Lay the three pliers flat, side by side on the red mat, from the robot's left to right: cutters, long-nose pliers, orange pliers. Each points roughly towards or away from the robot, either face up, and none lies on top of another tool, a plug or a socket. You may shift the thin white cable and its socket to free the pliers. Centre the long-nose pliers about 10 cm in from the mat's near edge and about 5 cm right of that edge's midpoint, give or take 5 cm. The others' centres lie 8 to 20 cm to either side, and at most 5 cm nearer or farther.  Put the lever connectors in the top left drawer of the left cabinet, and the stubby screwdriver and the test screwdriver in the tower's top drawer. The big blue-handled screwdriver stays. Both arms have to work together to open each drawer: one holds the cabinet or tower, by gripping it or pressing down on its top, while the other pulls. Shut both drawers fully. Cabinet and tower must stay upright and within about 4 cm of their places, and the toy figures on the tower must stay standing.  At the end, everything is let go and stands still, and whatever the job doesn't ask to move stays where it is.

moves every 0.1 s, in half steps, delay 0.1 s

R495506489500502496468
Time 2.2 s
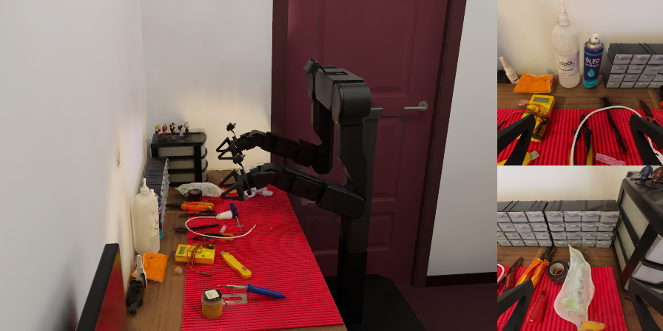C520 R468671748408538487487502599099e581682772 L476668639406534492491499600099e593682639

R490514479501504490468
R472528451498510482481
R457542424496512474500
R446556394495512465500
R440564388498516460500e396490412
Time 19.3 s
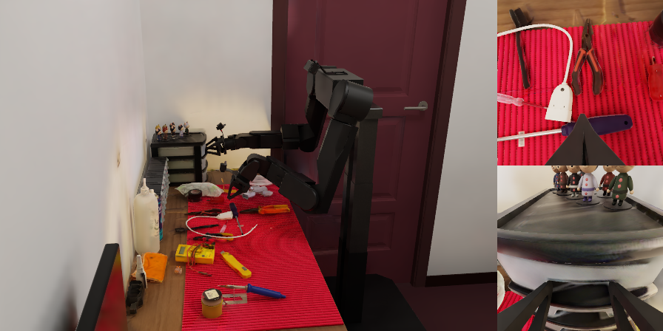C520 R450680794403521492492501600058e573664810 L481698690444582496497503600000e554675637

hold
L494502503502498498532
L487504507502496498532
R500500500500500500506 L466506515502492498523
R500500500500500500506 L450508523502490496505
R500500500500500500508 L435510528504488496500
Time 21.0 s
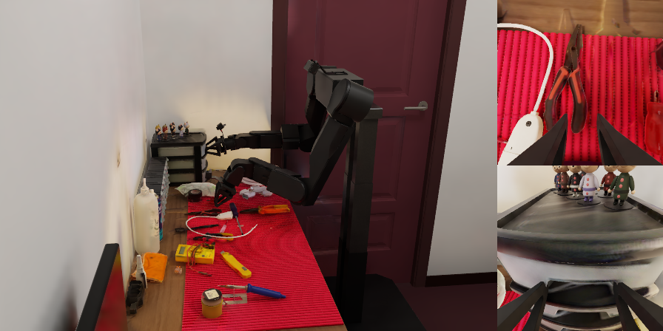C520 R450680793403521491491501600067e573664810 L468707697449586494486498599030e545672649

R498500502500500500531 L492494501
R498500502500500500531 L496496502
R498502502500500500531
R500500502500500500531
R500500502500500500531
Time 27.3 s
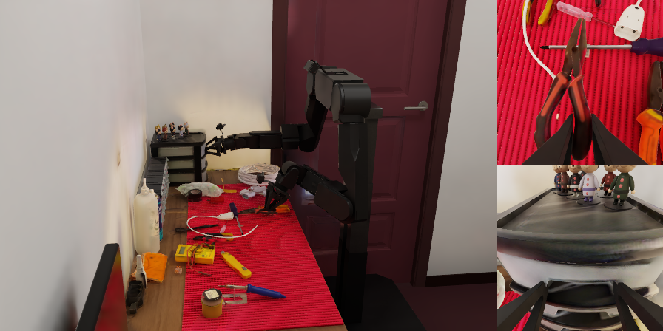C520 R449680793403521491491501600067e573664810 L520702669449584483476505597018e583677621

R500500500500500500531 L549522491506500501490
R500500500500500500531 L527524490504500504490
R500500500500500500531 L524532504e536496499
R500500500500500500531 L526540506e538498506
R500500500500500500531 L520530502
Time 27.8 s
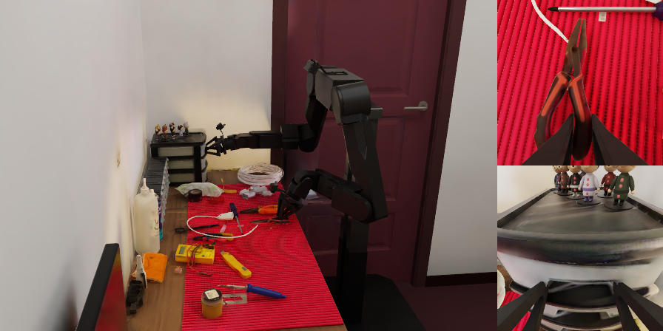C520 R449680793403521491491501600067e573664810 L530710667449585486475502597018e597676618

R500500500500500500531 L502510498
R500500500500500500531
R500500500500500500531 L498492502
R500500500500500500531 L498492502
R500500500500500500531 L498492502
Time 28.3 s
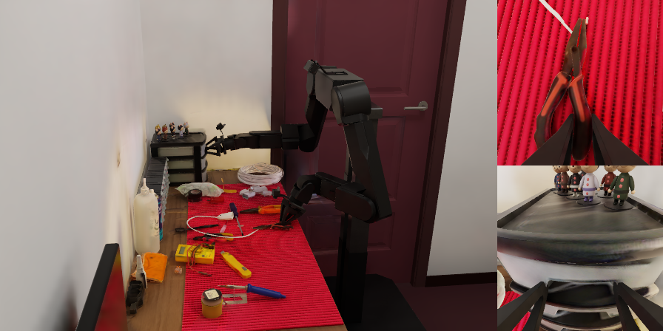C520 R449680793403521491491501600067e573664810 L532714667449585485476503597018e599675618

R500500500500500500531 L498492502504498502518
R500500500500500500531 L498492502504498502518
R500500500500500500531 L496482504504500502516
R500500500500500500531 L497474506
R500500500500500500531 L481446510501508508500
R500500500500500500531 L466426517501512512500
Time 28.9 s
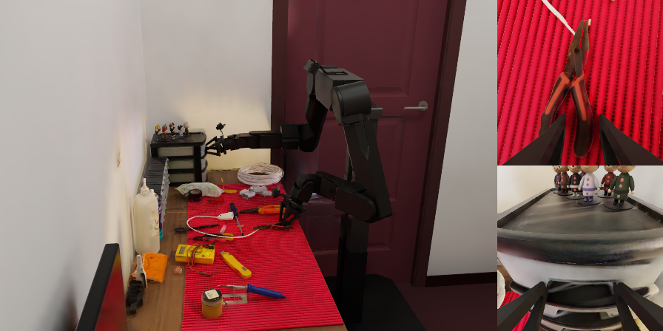C520 R449680793403521491491501600067e573664810 L532712666450585485475502597035e599675618

R500500500500500500531 L443412527502520520540
R500500500500500500531 L427404533501528528540
R500500500500500500531 L427412531499530528540e447496487
R500500500500500500531 L433426530500530526531e451492485
R500500500500500500531 L454450520500520520519
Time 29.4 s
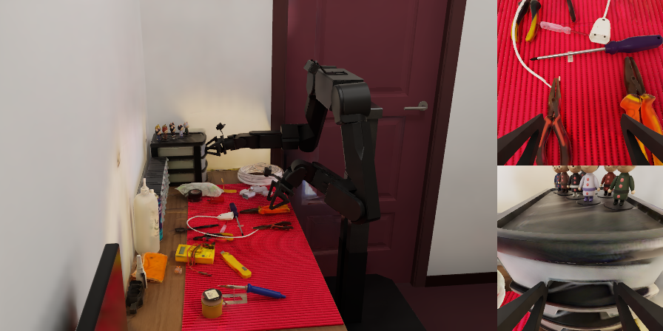C520 R449680793403521491491501600067e573664810 L519695674436577497496501600087e590675617

R500500500500500500531 L465460507499512516507
R500500500500500500531 L486480505501506506500
R500500500500500500531 L494486503
R500500500500500500531 L496488504
R500500500500500500531 L496488502
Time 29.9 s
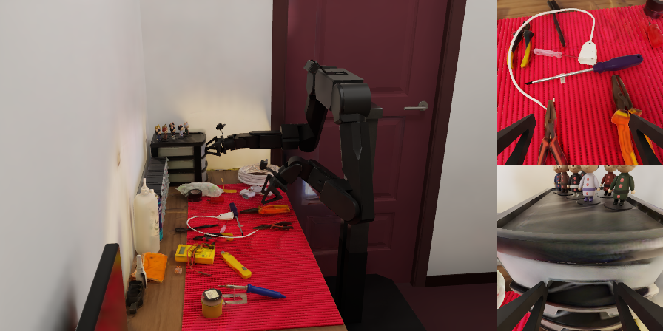C520 R449680793403521491491501600067e573664810 L514690675431572501502501600099e585675616

R500500500500500500531 L496488502
R500500500500500500531 L496488502
R500500500500500500531 L496492502
R500500500500500500531 L500496502
R500500500500500500531
R500500500500500500531
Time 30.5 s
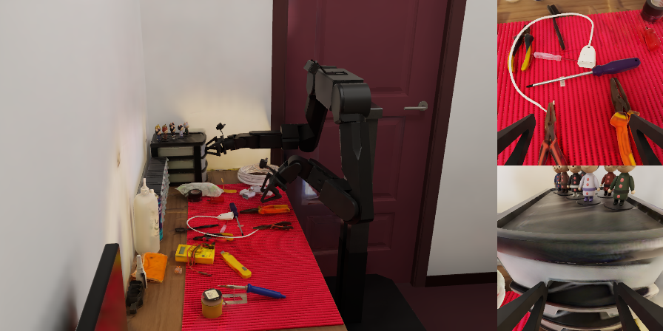C520 R449680793403521491491501600067e573664810 L513689676430571502503500600099e584674615

R500500500500500500531
R500500500500500500531
R500500500500500500531 L495502506500504502500e496500502
R500500500500500500531 L482506522500510502500e481502506
R500500500500500500531 L465514547500516502500e460504518
R500500500500500500531 L443518573499522506500e437506530
R500500500500500500531 L432526600502528504500e420506543
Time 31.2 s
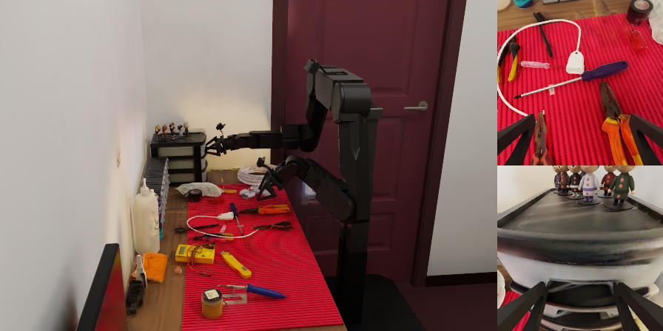C520 R449680793403521491491501600067e573664810 L509689682429570510513500599099e579674616

R500500500500500500531 L427524620503534506500e407502552
R500500500500500500531 L419516631505538509500e394492554
R500500500500500500531 L418512643507542509500e384482559
R500500500500500500531 L416498651509542511500e377470565
R500500500500500500531 L420488651513542509500e375456569
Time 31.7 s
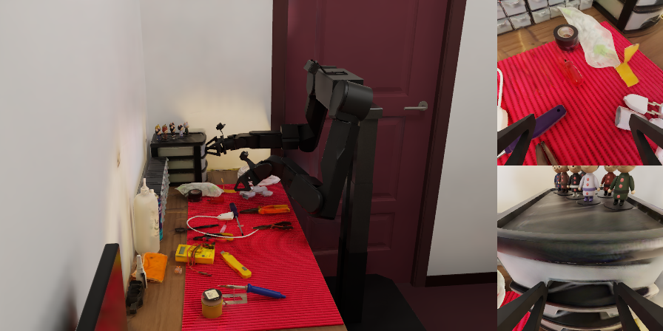C520 R449680793403521491491501600067e573664810 L491691716433562542548493587099e554671628

R500500500500500500531 L426476648515540509500e377444571
R500500500500500500531 L429466636515536509500e381432571
R500500500500500500531 L436454629519534508500e391422572
R500500500500500500531 L437444615519526508500e401414571
R500500500500500500531 L439436599518520506500e413410568
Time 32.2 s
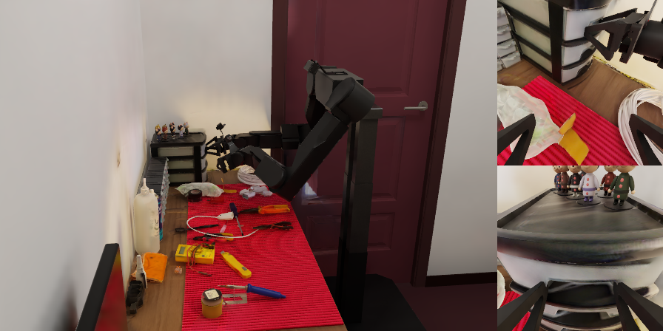C520 R449680793403521491491501600067e573664810 L476679753451543576577481561099e525656644

R500500500500500500531 L446432587518518506500e428412566
R500500500500500500531 L447430571520514506500e442418559
R500500500500500500531 L453438556516510503500e455426552
R500500500500500500531 L456448540512504503500e468438543
R500500500500500500531 L467460531508502503500e479454534
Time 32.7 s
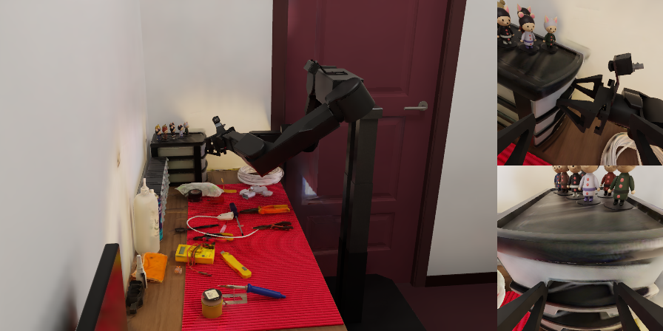C520 R449680793403521491491501600067e573664810 L465659772463525590586473543099e509636657

R500500500500500500531 L482478520504500500500e488472523
R500500500500500500531 L491496511e497490514
R500500500500500500531 L497504506
R500500500500500500531 L497504506
R500500500500500500531 L499502506
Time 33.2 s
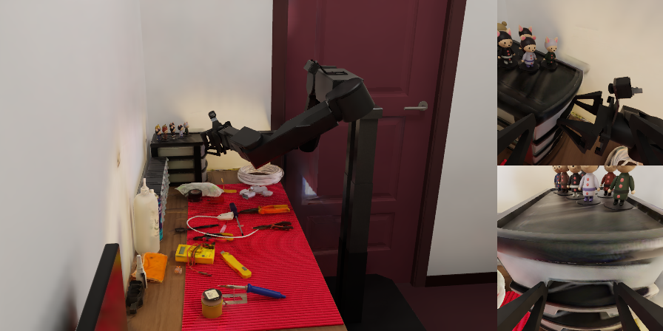C520 R449680793403521491491501600067e573664810 L461654775463521591587472542099e506630660

R500500500500500500531 L499502506
R500500500500500500531 L499502506
R500500500500500500531 L499502506
R502500500500500500531 L502502504
R500500500500500500531
R500500500500500500531
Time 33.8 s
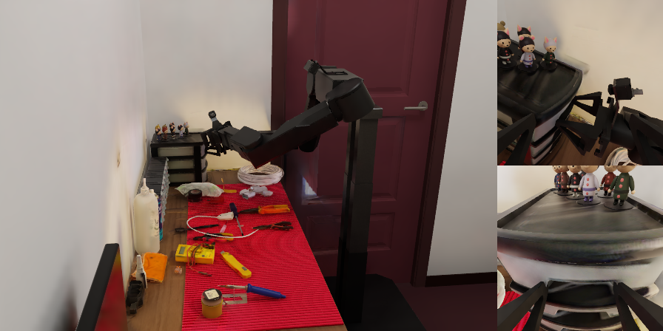C520 R449680793403521491491501600067e573664810 L461655776463521590586472542099e506630661

R500500500500500500531
R500500500500500500531 L498502504
R500500500500500500531 L495504506
R500500500500500500531 L493510513
R500500500500500500531 L488514519
R500500500500500500531 L486522517
R500500500500500500531 L487528513
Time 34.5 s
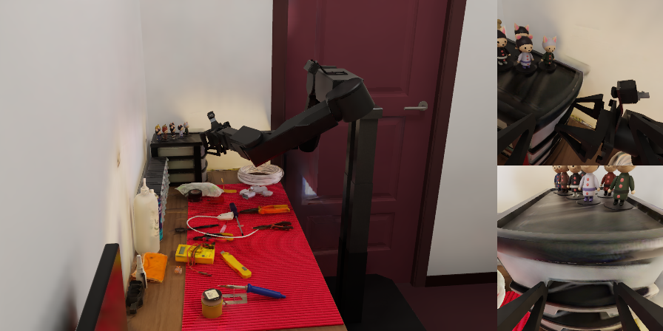C520 R449680793403521491491501600067e573664810 L460656779464521591587472541099e506630665

R500500500500500500531 L490534503
R500500500500500500531 L492536497
R500500500500500500531 L501536494
R500500500500500500531 L505538494
R500500500500500500531 L506532497
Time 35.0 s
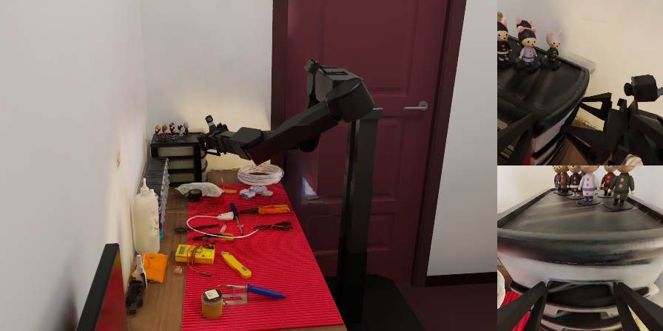C520 R449680793403521491491501600067e573664810 L457660779462519591587473542099e507630668

R500500500500500500531 L507534495
R500500500500500500531 L509534495
R500500500500500500531 L508532497e502502502
R500500500500500500531 L508532497e502502502
R500500500500500500531 L508534497492502497500
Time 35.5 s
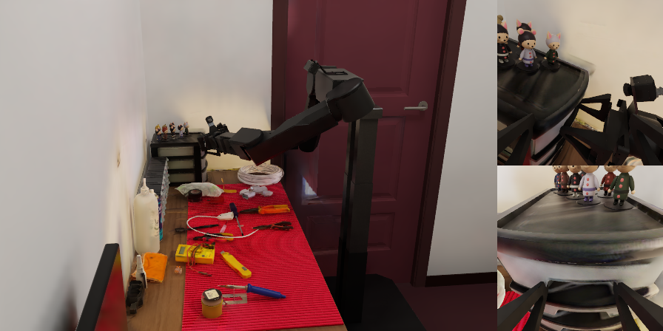C520 R449680793403521491491501600067e573664810 L457660779462517591587473541099e507630668

R500500500500500500531 L509532495494502497500
R500500500500500500531 L507534495494500497500
R500500500500500500531 L505534494492500497500
R500500500500500500531 L507534495492500497500
R500500500500500500531 L507532495494500497500
R500500500500500500531 L509532495494502495500
R500500500500500500531 L507534495494502495500
R500500500500500500531 L505534494492500497500
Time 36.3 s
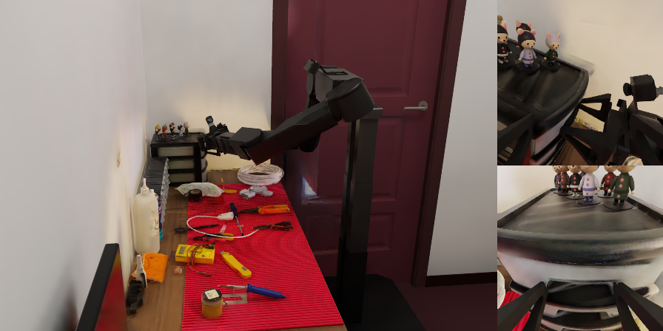C520 R449680793403521491491501600067e573664810 L457660779463517591587473541099e506630668

R500500500500500500531 L505534494492498497500
R500500500500500500531 L508532497494500495500
R506500501500500500531 L508532497494500495500
R510500501500500500531 L509532495492500497500
R528500503500500500531 L509532495492500497500
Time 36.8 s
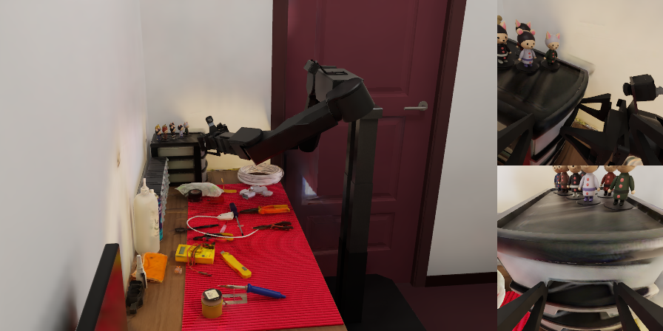C520 R449680793403521491491501600067e573664811 L457660779463517591587473541099e506630668

R544498504500500500531 L509532495494502495500
R570504505500498498531 L509532495494502495500
R584504504500498500531 L505534494494500497500
R592504507500500498531 L505534494494500497500
R594504507500500498531 L505534494492500495500
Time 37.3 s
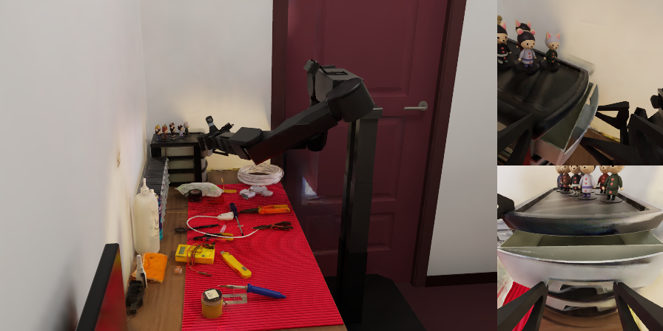C520 R461680794402520491491501600067e584663812 L457660779463517591588473540099e506630668

R596502507500498498531 L507534495492500495500
R594502507500498498531 L507532495494500495500
R582500506500498498531 L509532495494500495500
R572500503500498496531 L509532495494500495500
R552502501500498496531 L509532495494500495500
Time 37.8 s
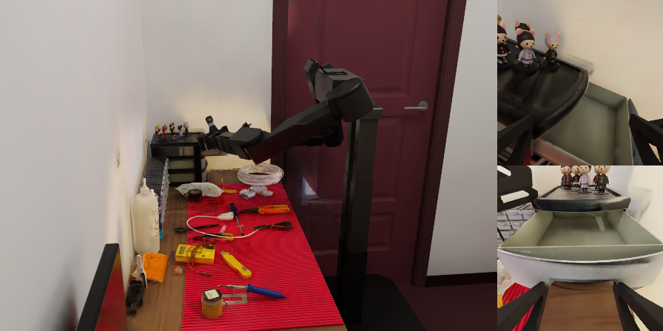C520 R480680796402519492492501600068e602658814 L457660779463517591588473540099e506629668

R538502500500498498531 L509532495494500495500
R522500500500498498505 L509532495494500495500
R516502500502498498505 L509532495494500495500
R512500499500500498496 L509532495494500495500
R510500499 L509532495494500495500
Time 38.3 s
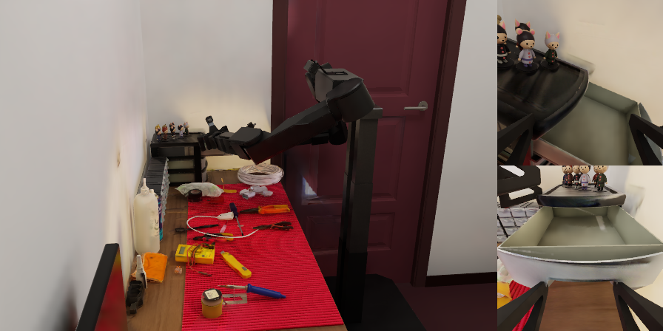C520 R485680797402520491491501600067e607656814 L457660779463517591588473540099e506629668

R516502500 L509532495494500495500
R522502500 L508532497494500495500
R534504501 L509524495494500495500
R542500500 L509516493494500495500
R549502487500496498500 L510494483494500497500
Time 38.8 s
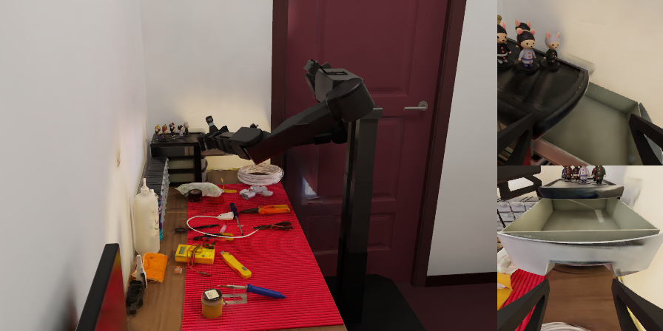C520 R489682797403522492492501600064e610654814 L457660780463518591587474541099e506629667

R551500475500494496500 L512472477494500499500
R539490445503492492500e534494483 L501456446493498505500e482474432
R532484421503488490500e524504480 L493444427493496509500e480464416
R520470395499484492500 L487446400487496515500
R519474381501480486500 L489462386485494515500
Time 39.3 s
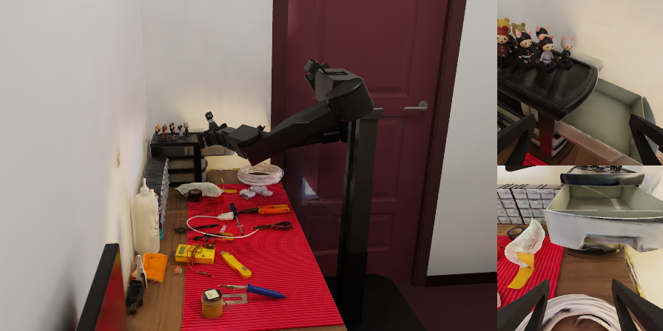C520 R498683787406530486485499599064e617653811 L456655768458526587585479548099e504626656

R514472375501478488500 L494478375483492514500
R508470376501478490500 L494482371483490514500
R493470379505476494500 L504484372485488509500
R489474378506474497500 L510490372488484503500
R483482380508474497500 L524498376490480495500
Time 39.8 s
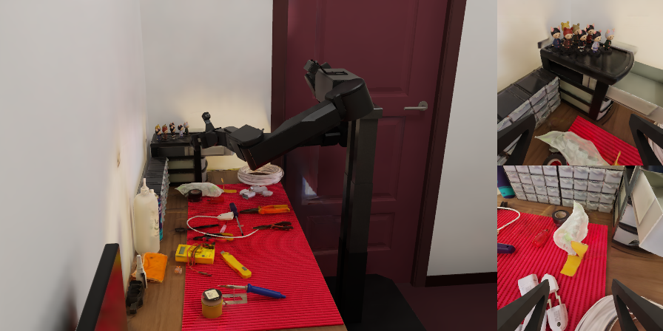C520 R501683759416546473467496594064e610659808 L451652735444535575579494561099e506619629

R479486380508472497500 L532504376493476491500
R475490381510470497500 L540510377497476488500
R472494387512468497500 L542514377498474484500
R472500387512470497500 L542522375498472480500
R472508391514472495500 L538512377500472484500
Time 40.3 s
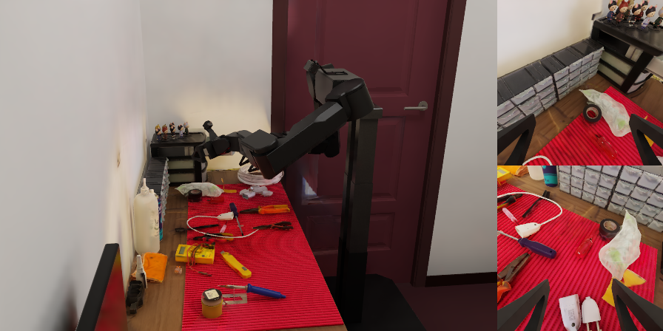C520 R496682730428555458443487581064e589670800 L455656701431547555559493581099e516618606

R477510385513470493500 L538510377499470486500
R472510387514470495500 L540516375498470484500
R469516385514472495471 L545522380498470482460
R467520382515472493471 L545520380498468484460
R465528376515470491485 L553524382498470484460
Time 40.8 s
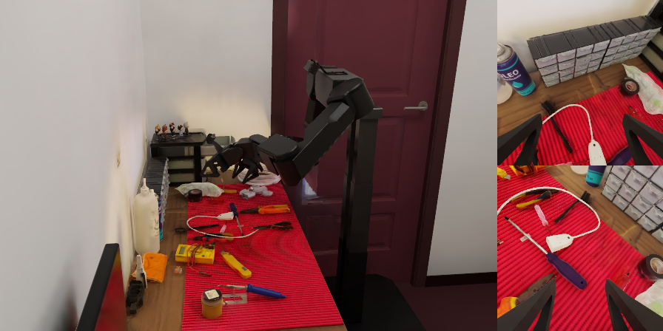C520 R489685702444565449423481561042e564676785 L462661668425559530531491595074e531617589

R461532376517470494500 L559528383498470484462
R463540376517472492500 L561532383498468484478
R465544376517472492500 L561532385498470484493
R468550393517476492500 L559530385496470484500
R471554405515480491500 L558528379496466484500
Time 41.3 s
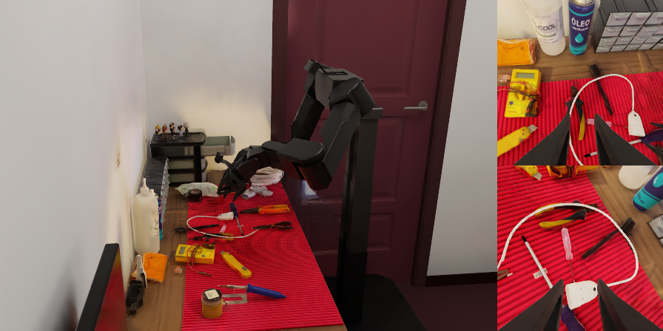C520 R481693671462575446409478535034e539674764 L475670637430572506501492600025e548615577

R482562436513486493500 L557530383495468486500
R488564461511490495500 L557530383495468486500
R495550486506496497500 L552530390496470484500
R496534498 L542522397495472487500
R500510496 L527516424497478492500
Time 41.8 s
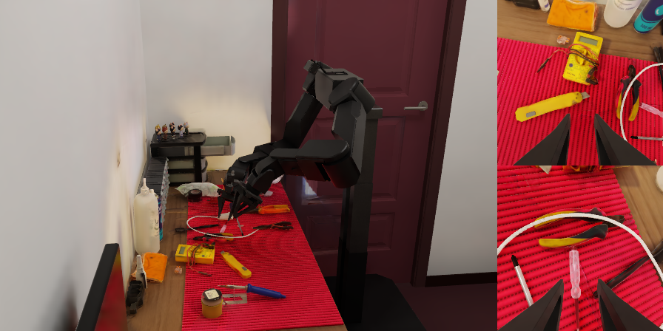C520 R477705659470580448405480524034e529669752 L489678610442581486473497596025e562610570

R501502494e488492503 L521510446496486496500
R501496492e486492503 L510504475498494498500
L507500487
R495498506 L503498492
R497500506 L503498492
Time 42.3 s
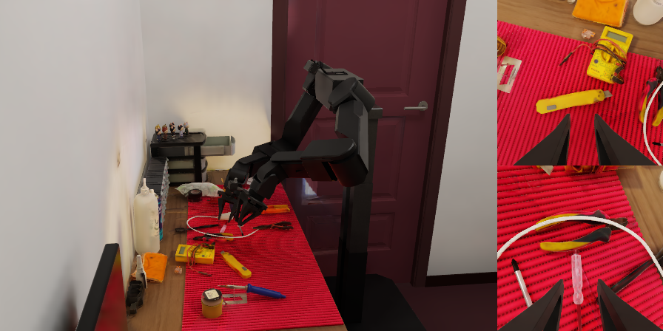C520 R478705657470580448405480523034e528668751 L491680602446582480466500594025e566609568

R497500506 L503498494
R497500506 L503498492
L503498494
L503498494
hold
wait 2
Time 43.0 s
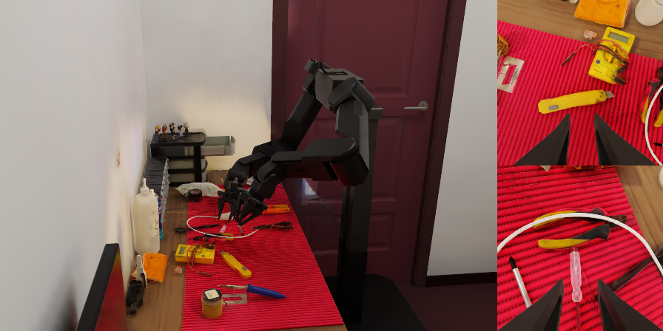C520 R477706658470580448405480524034e528668752 L492680601446582479465501594025e566608568

hold
R500504498500498500495
R500508496500496500495
R498520496500494500500
R498534498502494500500
R498540502504496498500
R500540500
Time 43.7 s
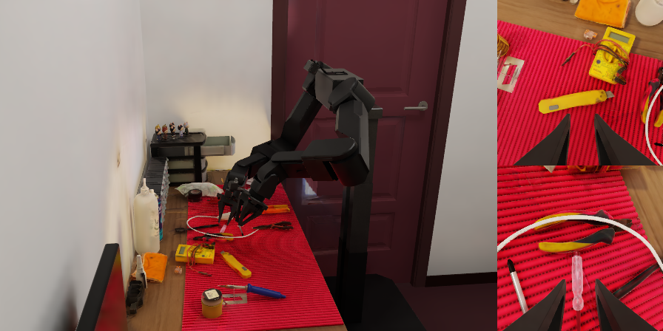C520 R477709656472579445404480520030e526667752 L492680601446582479465501594025e566608568

R498528500e486490497
R502518496e486490497
R500506496
R498506504
R500506504
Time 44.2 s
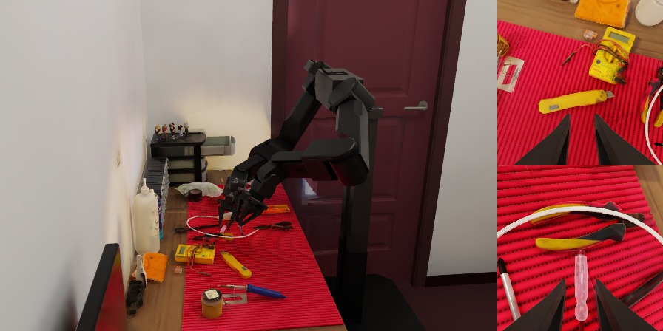C520 R477713656472580446404480519030e524665751 L492680601446582479465501594025e566608568

R500506502
R500504502
R500504502
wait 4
R500502500500498500470
R500502500500498500470
R498500500500500500485
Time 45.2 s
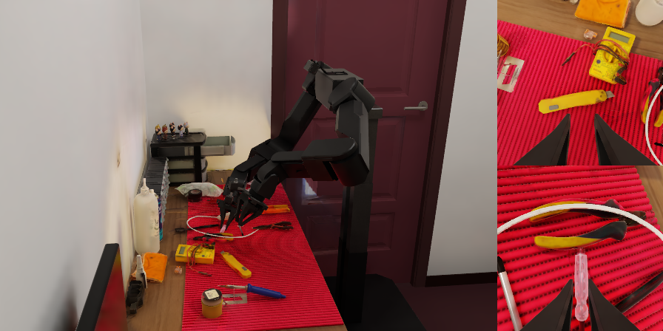C520 R477714656473580446404480519013e524665751 L492680601446582479465501594025e566608568

R500498500500500500489
R500498500500500500489
R500498498500500500489
R500486502
R500474504
R502448522494504499490
R503424534490508499490
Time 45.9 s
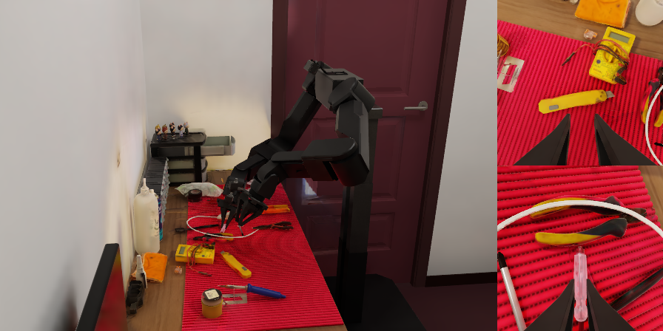C520 R477712658473581448404480519011e525665753 L492680601446582479465501594025e566608568

R504406561484514500490
R517410578480516498490
R519416598480520496490
R514416608480524496490
R516414608478524498490
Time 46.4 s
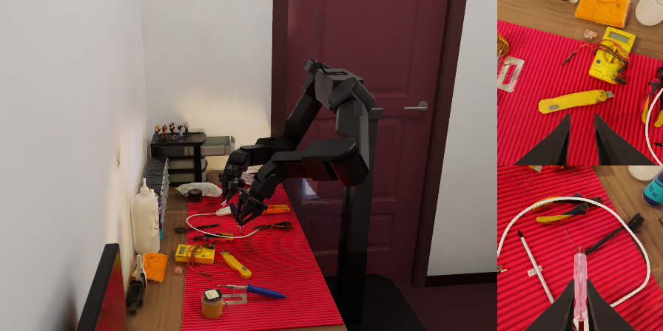C520 R478693677469577444407487535011e533669771 L492680601446582479465501594025e566608568

R518416608478522498490
R516422610480526500490
R512426612484532500490
R516436604486538501490
R513442600488546503490
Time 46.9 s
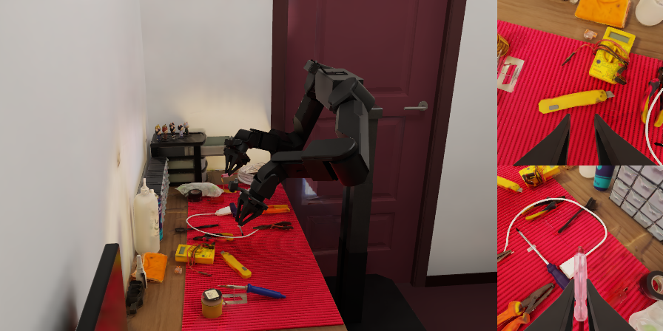C520 R480676706456569443420498560011e548671789 L492680601446582479465501594025e566608568

R511452593492554503490
R507458593495560506490
R510460583493562505490
R511462575492562503490
R509464573492562503490 L499506512
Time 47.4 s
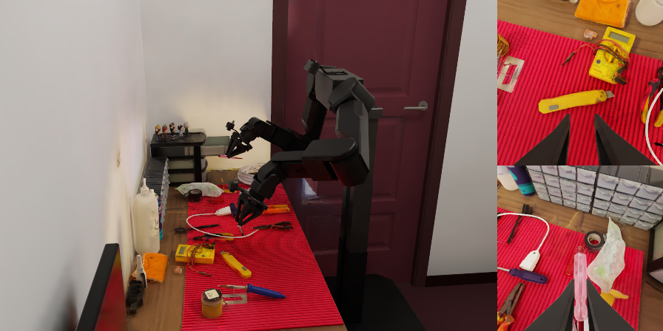C520 R479667733430567474463497593011e563675790 L492680601446582479465501594025e566609568

R504466581494564503490 L500512526
R505472579494564503490 L498530562502506498500
R502476581494564503490 L494544602504512496500
R494482586492562501490 L496554630507514495500
R481484593494562501490 L499562641505514494500
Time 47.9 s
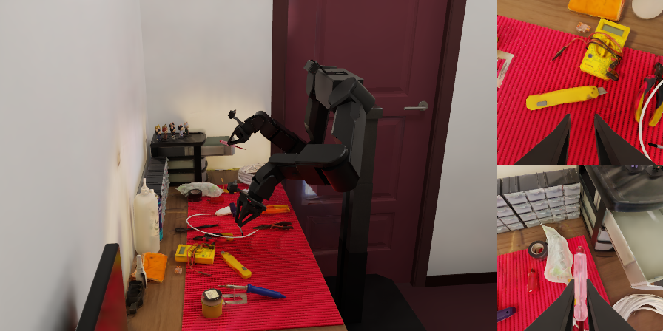C520 R480660756426565519523498597011e566680775 L491685610448582479464502593025e560616572

R466494603494562499490e458506416 L498566628505514494500
R458508605492560497490e450502411 L499570612505512494500
R456522604488560495490 L498568566498506498500
R450524606493554493490 L500568540
R457532596495544491490e435480464 L502552518498502498500
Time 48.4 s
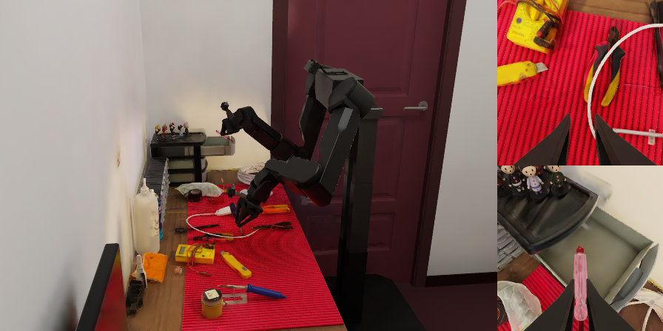C520 R471658783445566552570502571011e554680761 L491700635448584485472499596025e547633585

R464542579493536489490e443482461 L501536506
R482560543483526488490 L498516502
R486566517483512488490 L498508504
R499564506485506489490 L497504508
R502560498485502491490e503502472 L497504508
